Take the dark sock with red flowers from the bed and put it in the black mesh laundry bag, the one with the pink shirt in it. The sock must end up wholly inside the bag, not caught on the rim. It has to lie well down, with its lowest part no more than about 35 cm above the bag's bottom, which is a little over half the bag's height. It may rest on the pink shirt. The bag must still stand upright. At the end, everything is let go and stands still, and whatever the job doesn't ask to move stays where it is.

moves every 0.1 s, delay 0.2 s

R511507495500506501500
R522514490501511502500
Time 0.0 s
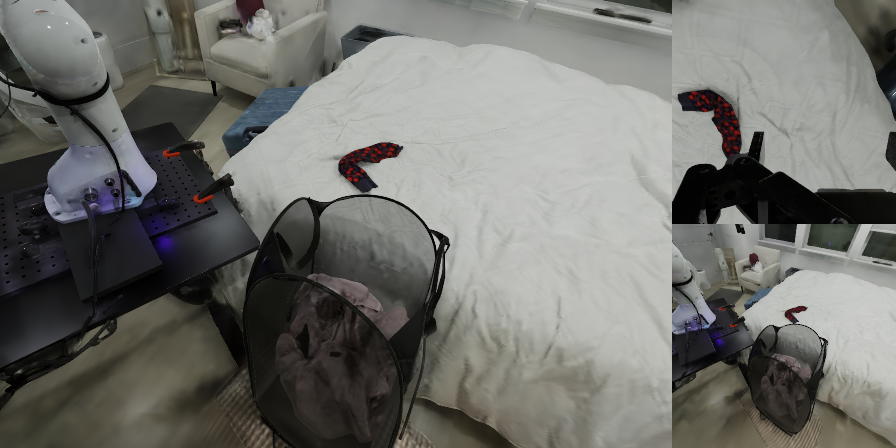C547 R441543490520598506451505587089e360476386

R533520485501514502500
R541524483501515502500
R544525482501515501500
R544525483501515501500
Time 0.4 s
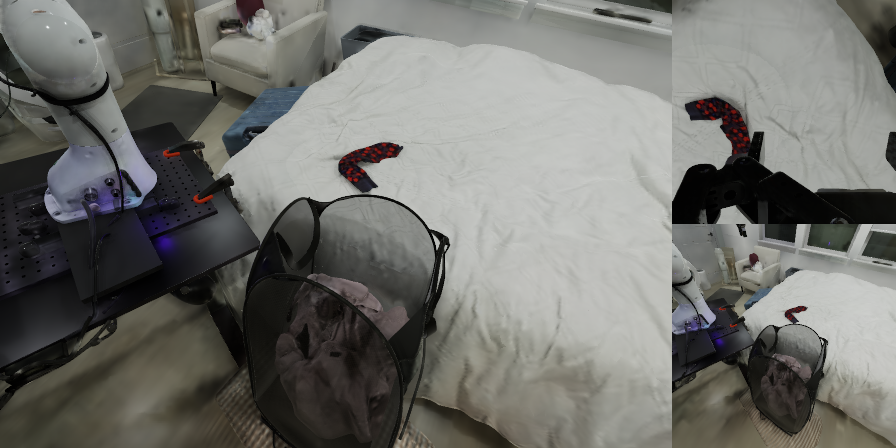C547 R446546487518598505459503591089e361476387

R544525482501515501500
R544525482500515501500
R544525482500515500500
R544526483500515500500
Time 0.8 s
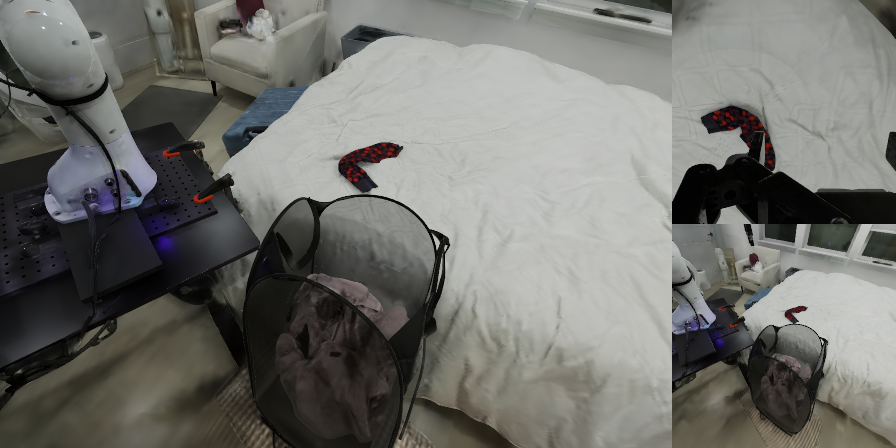C547 R457554481516599504472501596089e365474392

R543526483500515500500
R543526482500515501500
R543527482500514501500
R543526483500514501500
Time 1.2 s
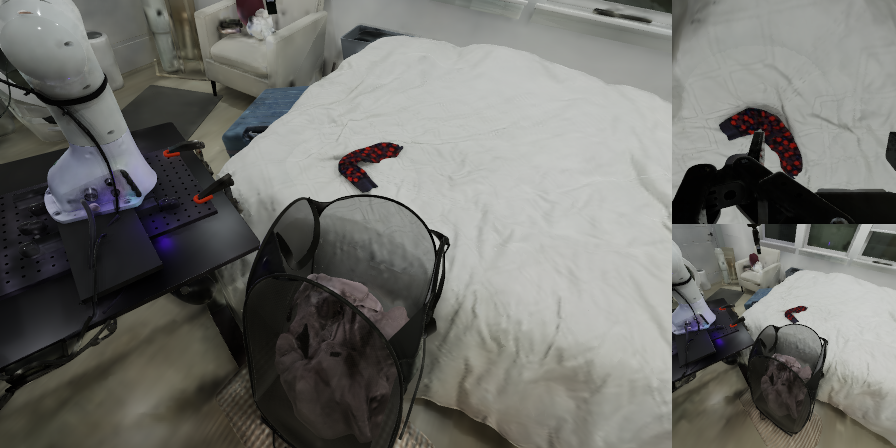C547 R469562476514599502486500599089e371472397

R544526483500514501500
R544526484500515501500
R545526485500515501500
R545526486500515501500
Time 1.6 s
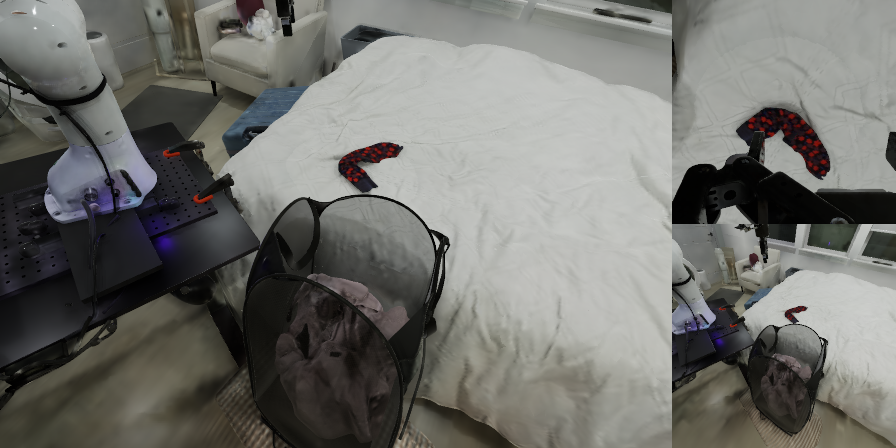C547 R480571470512599501500499600089e379471401

R545527486500515501500
R545528486500514501500
R545529485500514501500
R544529485500514501500
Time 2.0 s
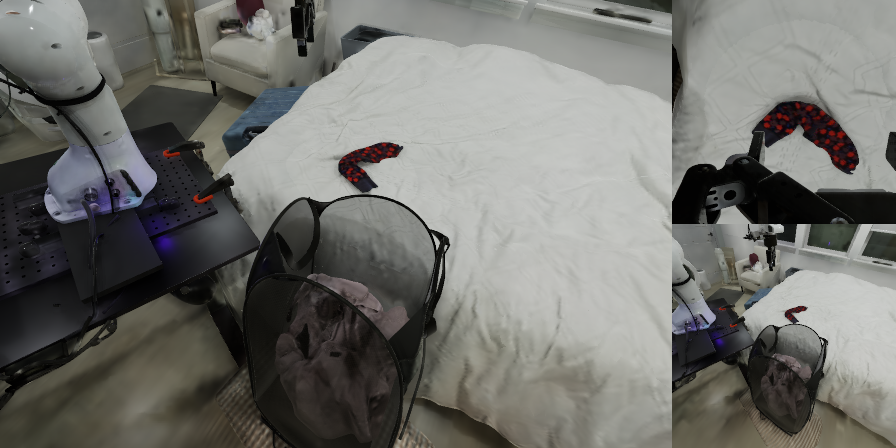C547 R490579466510599500514498599089e389471405

R544530486500515501500
R544531486500515501500
R543532486500515501500
R543532486500514501500
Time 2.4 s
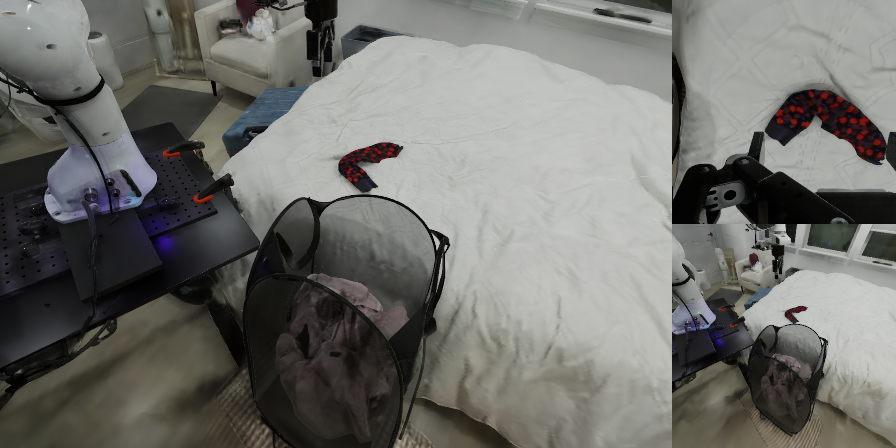C547 R501589461508600500528498596089e400473408

R533523491500510500500
R533524491500510500500
R533525490500511500500
R536529488500513501500
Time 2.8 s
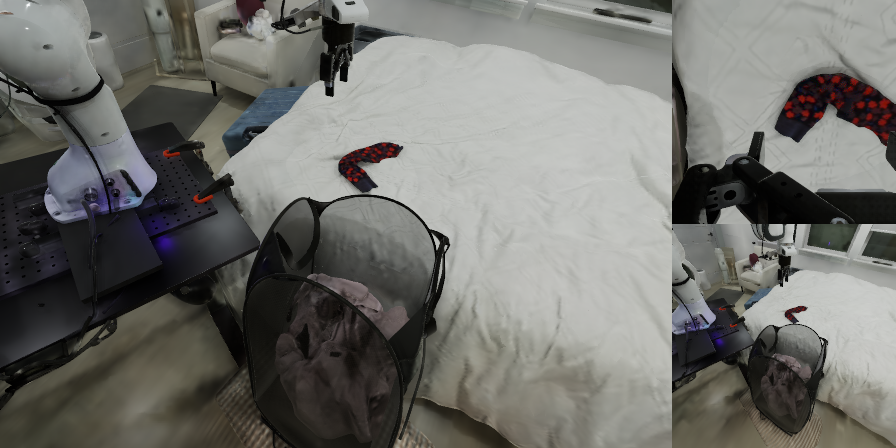C547 R510598457506600500540498592089e411476411

R538535486500514501500
R538539487500514501500
R537541488500515501500
R535543490500515502500
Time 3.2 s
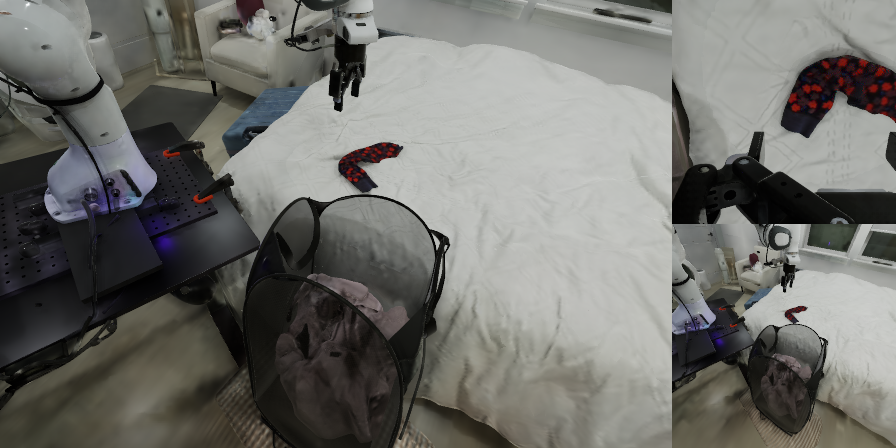C547 R517606453504600500551498586089e420480413

R533543492500515502500
R530541493501514501500
R524531496501511501500
R519527498501510501500
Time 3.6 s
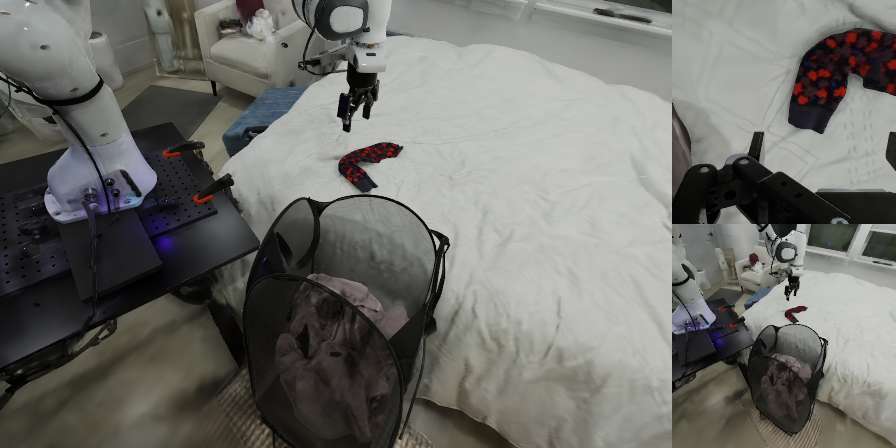C547 R525619449502600499562500578089e431487415

R515522500502509500500
R513520501502508500500
R511518500502507500500
R510515500501507500500
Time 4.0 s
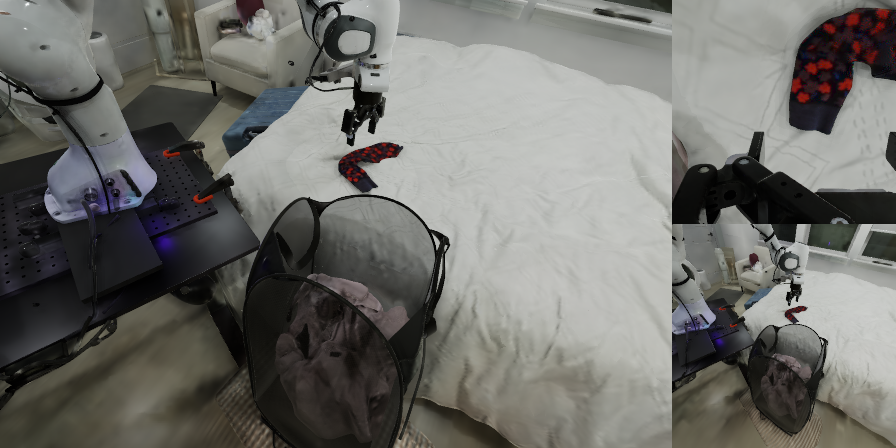C547 R529628448500600498568501573089e438493417

R509512500501506500500
R509510500501505500500
R508509500501505500500
R508509500501505500500
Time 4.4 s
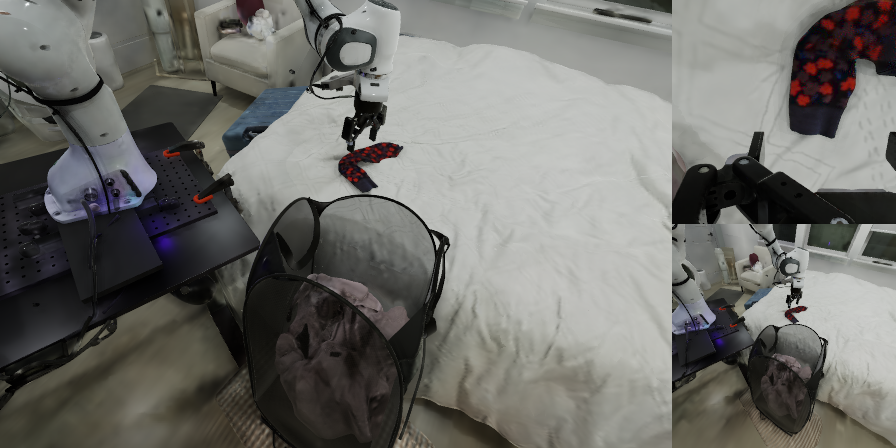C547 R530633448500600499572501570089e441496418

R508509500501505500500
R508507501501504499500
R507504501501503499500
R506501501501503499500
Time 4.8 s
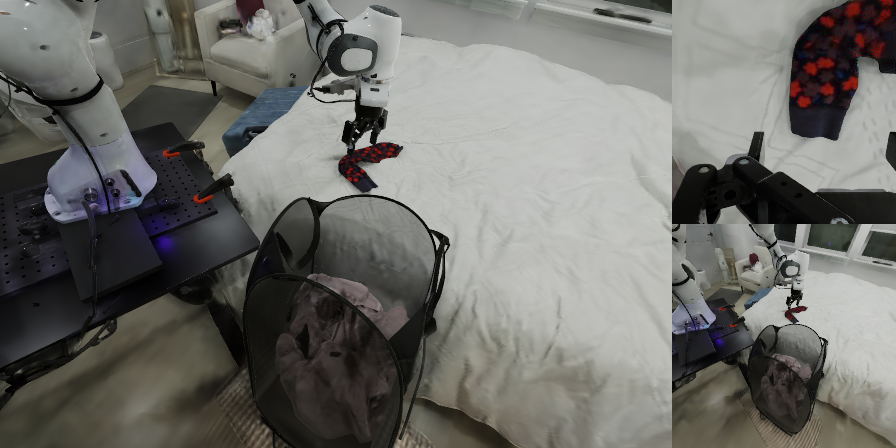C547 R530636448499600499574501568089e442497418

R506500501
R506499501
R505499501
R504500501
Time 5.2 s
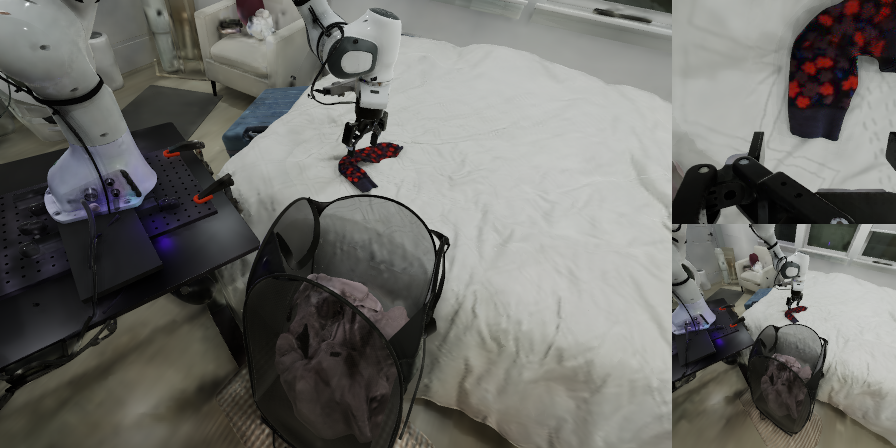C547 R531636448499600499574501567089e443498418

R503500501
hold
hold
hold
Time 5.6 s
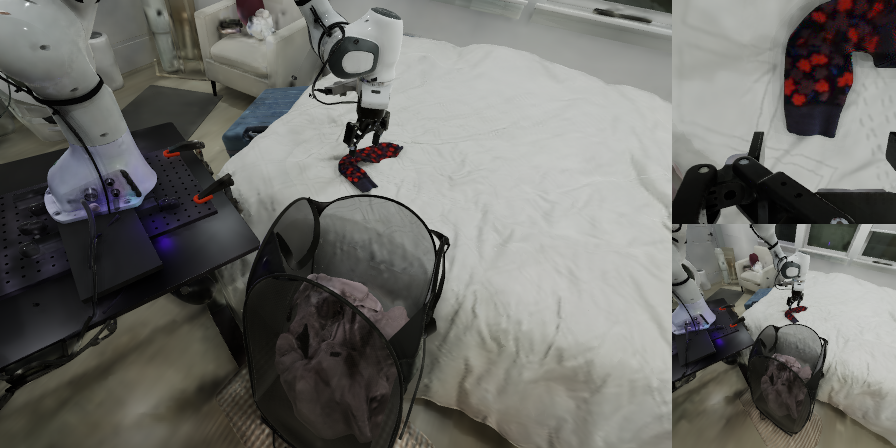C547 R532636448500600500575500566089e443498418

hold
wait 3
R501515501
R503530502
R504538503
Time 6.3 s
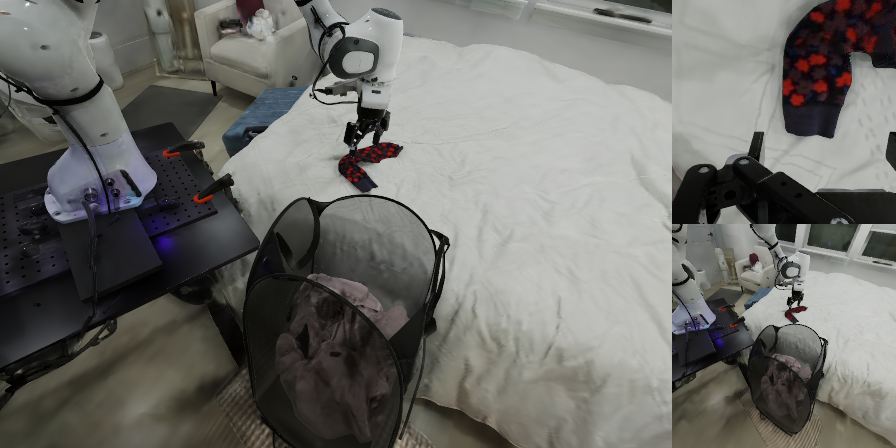C547 R532637448500600500576500566089e444499419

R505546503500501500500
R505548503
R505544503
R505540502
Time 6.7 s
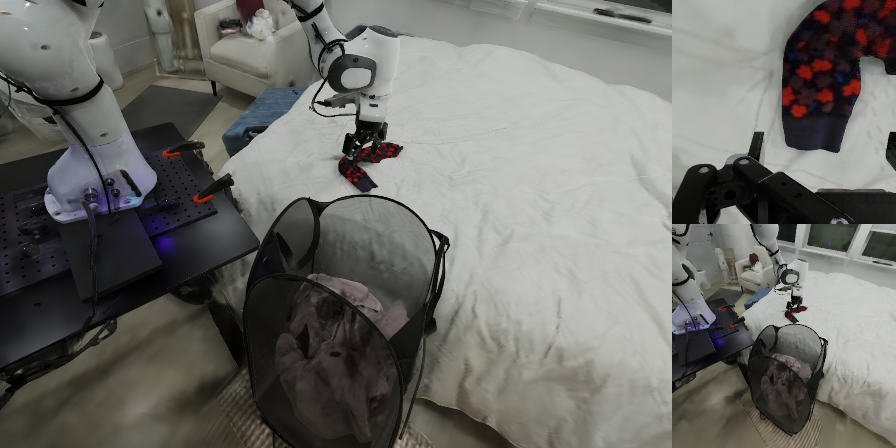C547 R532647448500600500576500565089e448504420

R505533502
R505523502
R504518502
R504515502
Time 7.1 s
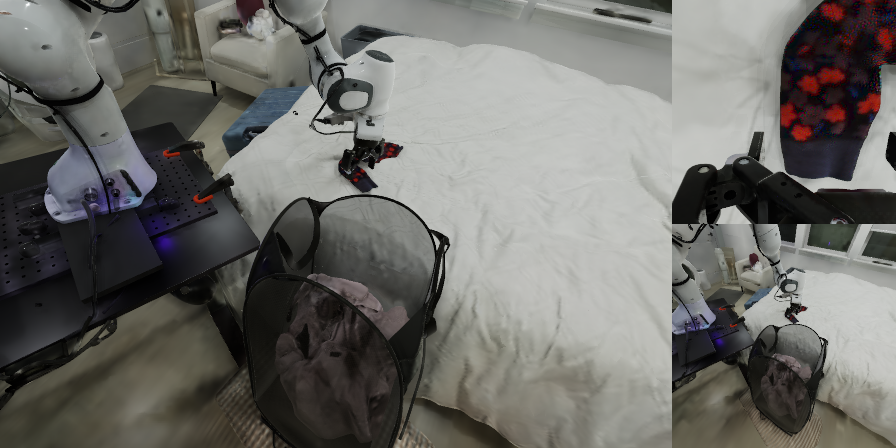C547 R532659449500600500576500565089e452512422

R503511502
R502511501
R500513501
R499515500
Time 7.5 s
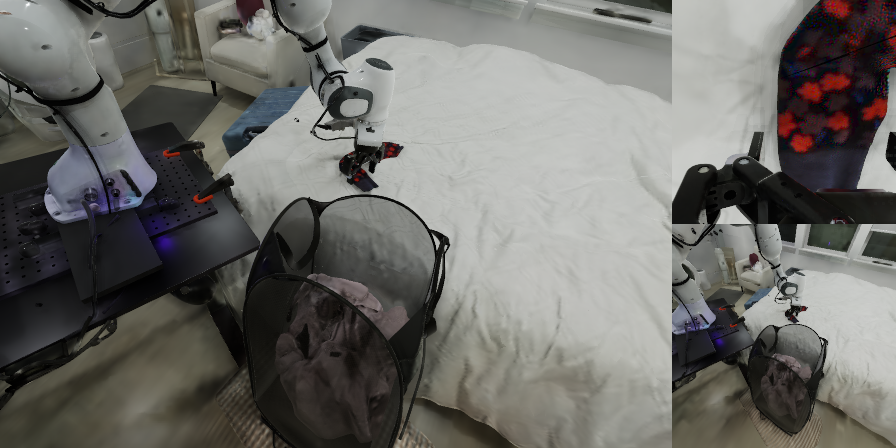C547 R533662449500600500576500565089e454515423

R499514500
R498516500
R498519500
R497520500
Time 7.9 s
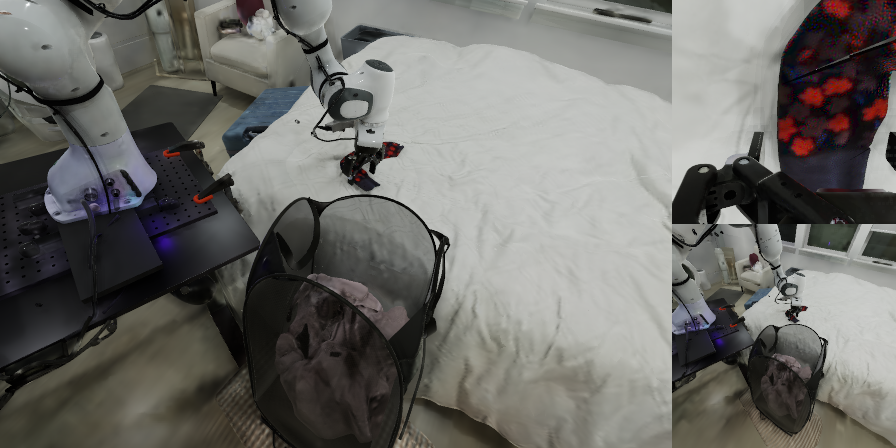C547 R534663449501600500576499565089e454516423

R497520500500500501460
R496520499500500501460
R495520499500500502460
R491523496499500503460
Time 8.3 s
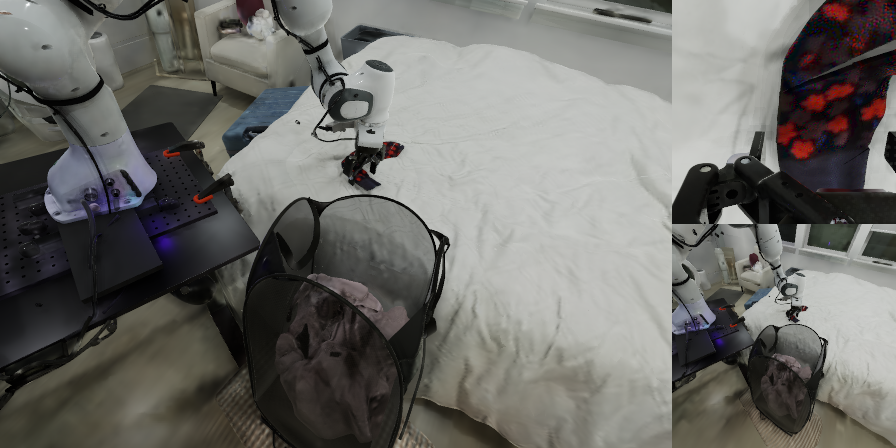C547 R535663450502600500576498565082e454516423

R490525497499500503460
R489525497499500503460
R489525497499500503460
R489525497499500503490
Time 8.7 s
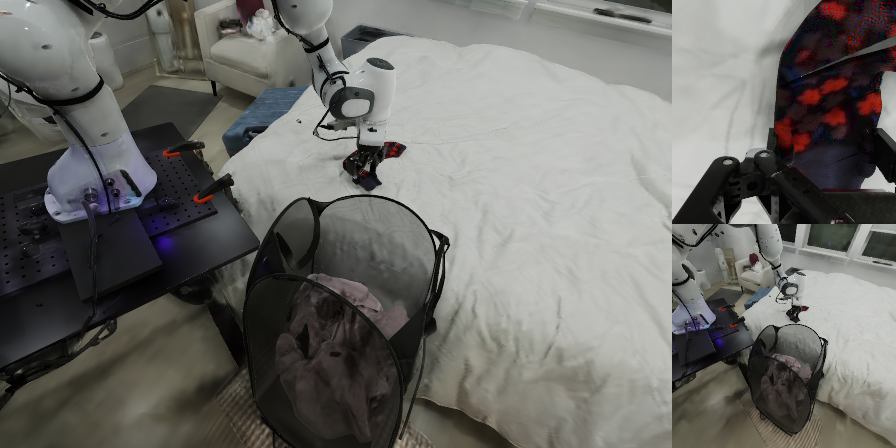C547 R536662450503600501576498564069e454516423

R489525497499500503490
R489525497499500503490
R489525497499500503490
R489525497499500503490
R489525497499500503490
R489525497499500503490
R489525497499500503490
R489525497499500503490
R489525497499500503490
R489525497499500503490
R489525497499500503490
R489510497499500503490
R489496497499500503490
R489472496499493503490
R488449494499486503490
R487427492499479504490
R486413489499476504490
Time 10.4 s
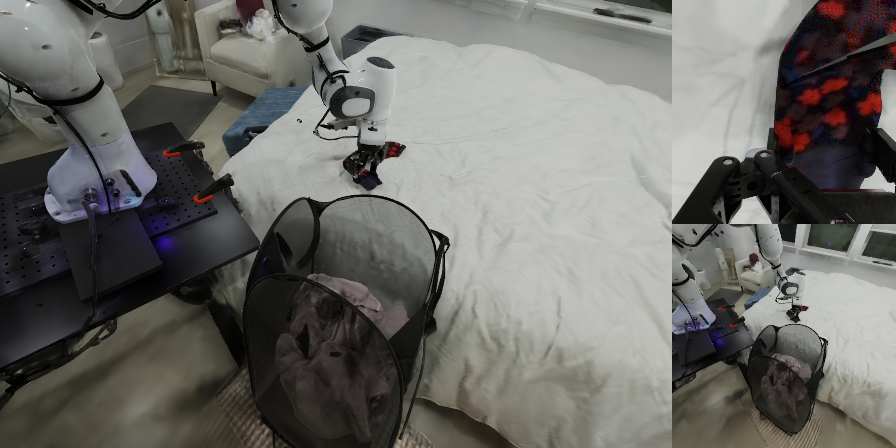C547 R537660450503600501575497566069e453514423

R484431489499481504490
R482432485499481503490
R480433483498478503490
R481427480498475503490
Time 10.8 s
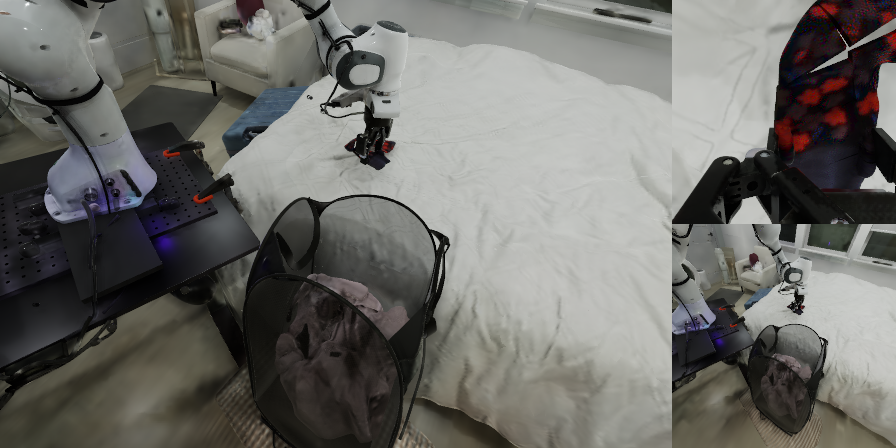C547 R538640450502600501563498578069e447503419

R482420478498474503490
R482416475498473502490
R482416472498473502490
R481418469498473502490
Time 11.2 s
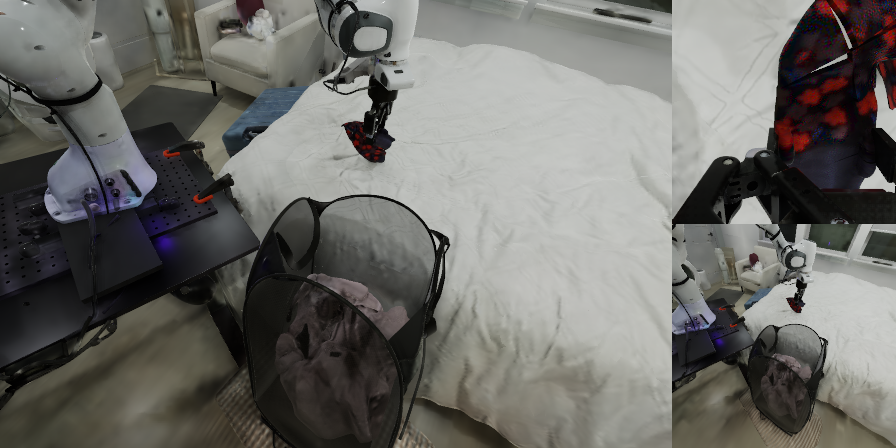C547 R538620447502600502545498589069e439494414

R482420467498473502490
R482423464498473502490
R484424463498473502490
R485426461498473502490
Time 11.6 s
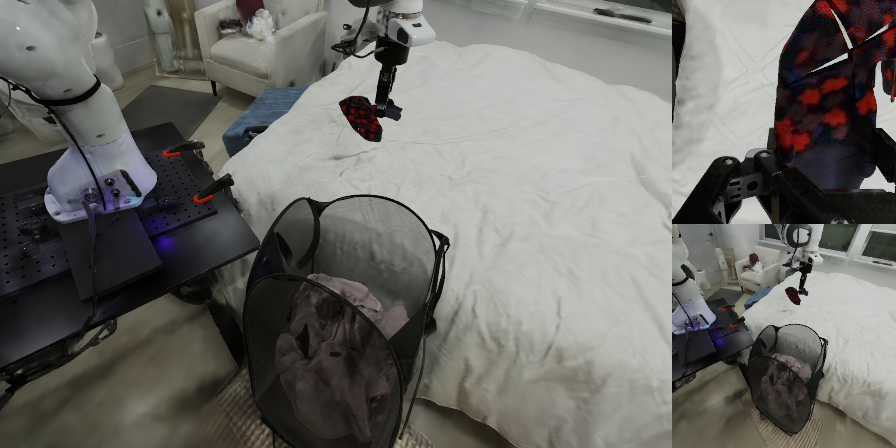C547 R537597440502600501522498598069e429485409

R487427460499473502490
R488429457499474503490
R488431455499474503490
R490452467500481503490
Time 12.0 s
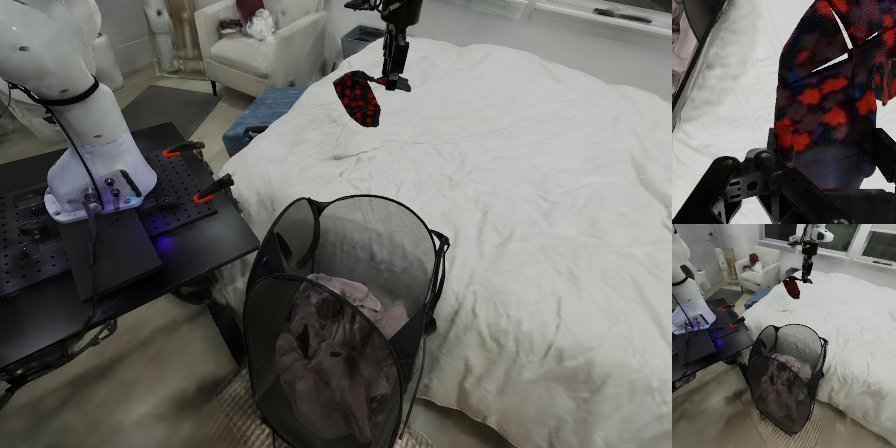C547 R536575429502600500497500600069e420479405

R491472480500488502490
R491489491500493502490
R491498496500496503490
R491499497500497503490
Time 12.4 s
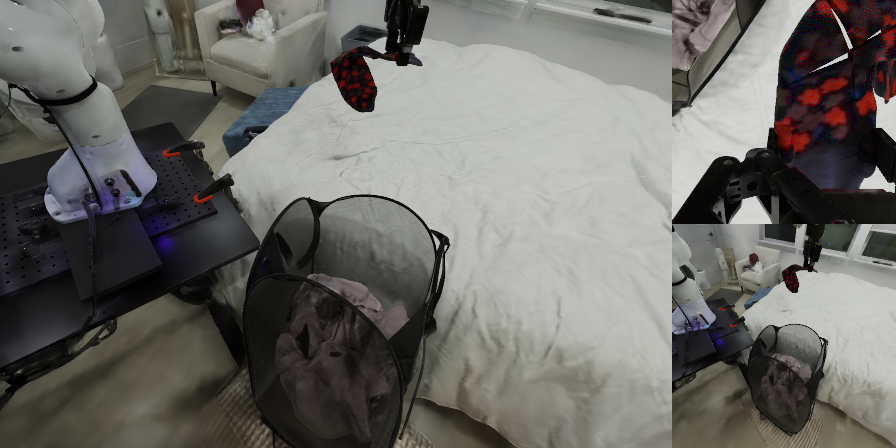C547 R535561420502600500481500598069e415477403

R492499497499497503490
R494498497500498502490
R496497497
R498497497
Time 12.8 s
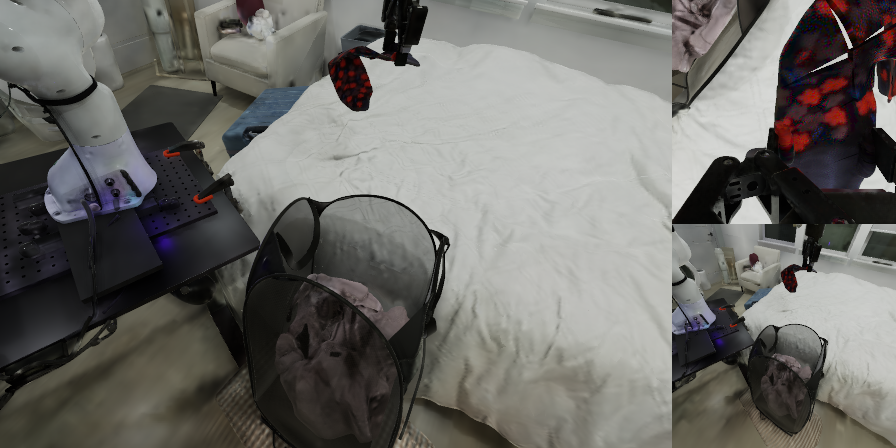C547 R534561420500600500478500598069e415477403

R499497499
R499497500
R499498501
hold
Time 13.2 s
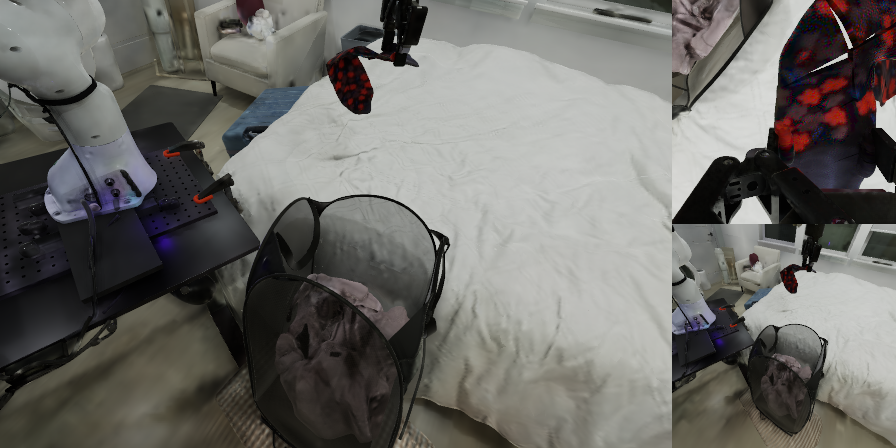C547 R533561419500600500477500597069e415477403

hold
hold
hold
hold
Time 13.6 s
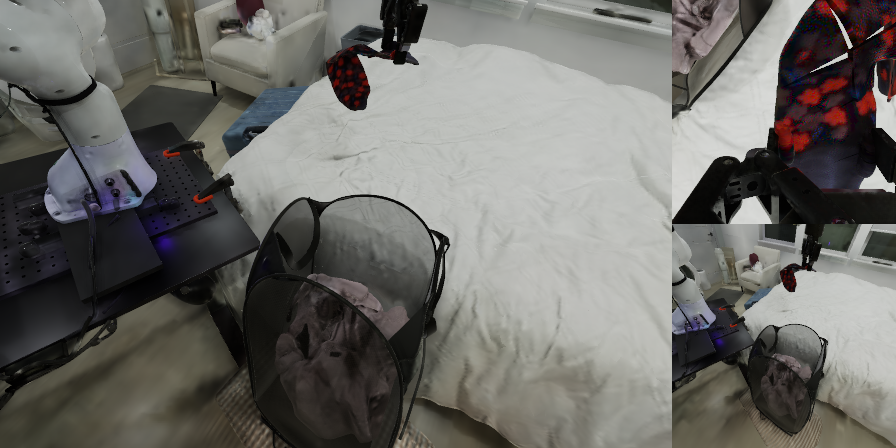C547 R533560419500600500477500597069e415477403

hold
hold
hold
hold
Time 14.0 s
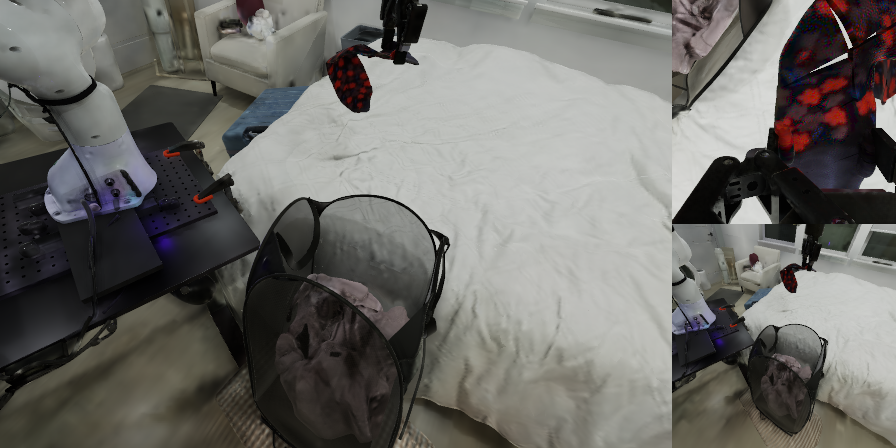C547 R533560419500600500477500597069e415477403

hold
hold
hold
hold
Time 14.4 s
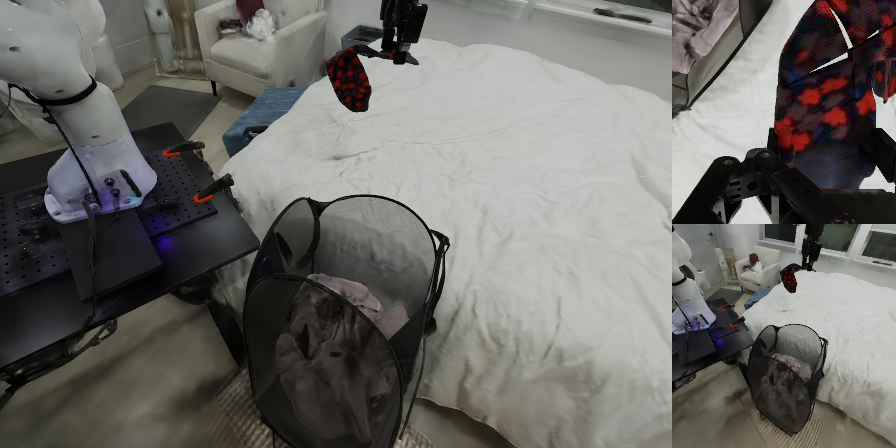C547 R533560419500600500477500597069e415477403

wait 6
R501498486500493500490
R500496473500485500490
R500495459500481500490
R499495451500480500490
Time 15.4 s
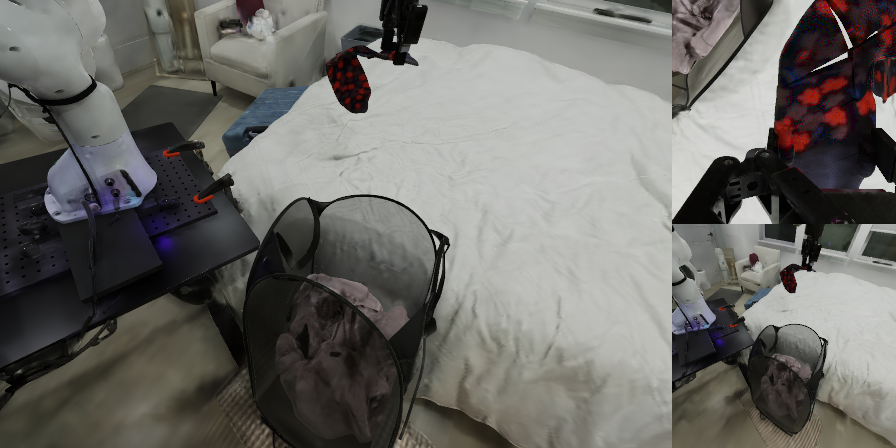C547 R533560418500600500475499597069e415477402

R497495450500480500490
R496496451500480500490
R496497453500480500490
R496497454500480500490
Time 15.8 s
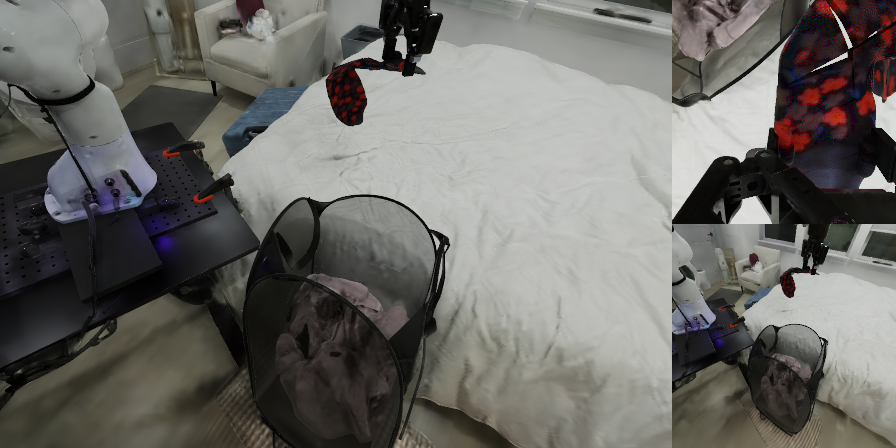C547 R533560403500600500458500591069e414477400

R496498454500480500490
R496498454500479500490
R496498454500479500490
R497500454500480500490
